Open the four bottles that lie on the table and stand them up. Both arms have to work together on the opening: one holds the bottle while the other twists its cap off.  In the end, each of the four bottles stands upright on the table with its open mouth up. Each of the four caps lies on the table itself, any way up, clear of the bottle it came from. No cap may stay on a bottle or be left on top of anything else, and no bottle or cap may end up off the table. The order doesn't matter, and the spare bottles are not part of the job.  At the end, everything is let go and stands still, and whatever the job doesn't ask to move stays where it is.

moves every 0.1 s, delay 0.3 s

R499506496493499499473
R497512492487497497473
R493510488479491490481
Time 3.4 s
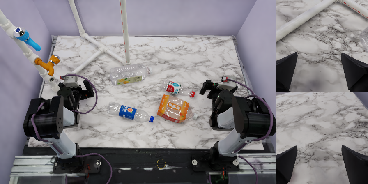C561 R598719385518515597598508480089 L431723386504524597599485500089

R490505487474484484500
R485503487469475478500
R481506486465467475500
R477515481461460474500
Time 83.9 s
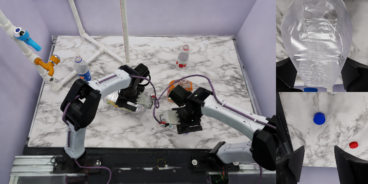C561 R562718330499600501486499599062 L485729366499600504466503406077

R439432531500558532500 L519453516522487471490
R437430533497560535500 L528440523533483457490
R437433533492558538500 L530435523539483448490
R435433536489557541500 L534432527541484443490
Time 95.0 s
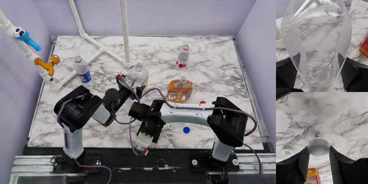C561 R519733331493600499408494538039 L502713385558499582582501442077

R516516494500498492490 L507501499
R516515494500498492490 L507501499
R516515494500498492490 L507501499
R516515494500498491490 L507501499
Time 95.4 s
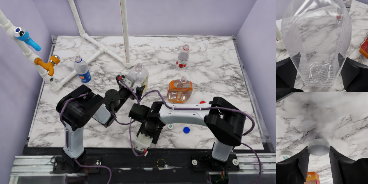C561 R518734331492600499408493538039 L502713385558498582582501442077

R515513495500498492490 L507501499
R510508496501498494490 L505501499
R506503498501499497490 L503501500
R502499500
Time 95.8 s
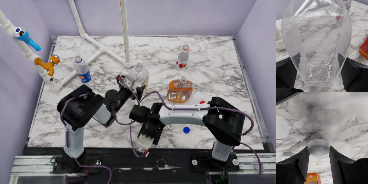C561 R521737330496600499407497538039 L503713385558497581581500442077

hold
R501499500500500500532 L500501500500501500514
R502499499499500499532 L500501500500501501513
R505494498499500498531 L496499494500500501512
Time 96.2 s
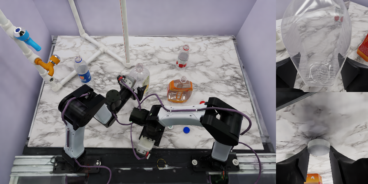C561 R522738330499600500407499537039 L504713385558496581581499442077

R507488497498500497500 L492496489
R508474496498500497500 L482491476499500501500
R507459497498500497500 L473486463498500502500
R500446500500500501500 L468477456
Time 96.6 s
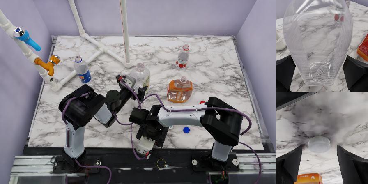C561 R523738329500600500407500537070 L504713385558497581581499442089

R496439502501500503500 L468474455
R494449502501500504500 L474482463500500500500
R495461502501500504500 L479492470499500501500
R498476500 L487503483
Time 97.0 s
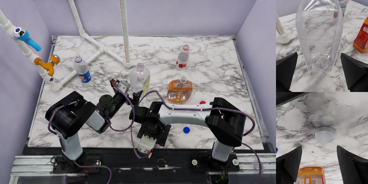C561 R524730329503600499407503537070 L497708375558497581581499442089

R499484500 L492511489497500503500
R497486500 L495514493496500504500
R496486501501500503500 L495513494497500503500
R495486501501500504500 L496513494497500503500
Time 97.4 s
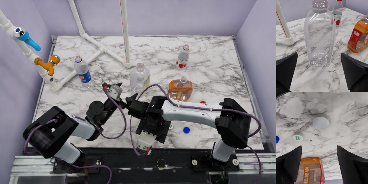C561 R523722329501600499407502537070 L492700367558492581581499441089

R494486502501500504500 L496511494497500503500
R494487502501500504500 L496509496498500502500
R496491501 L498505498
R499497499
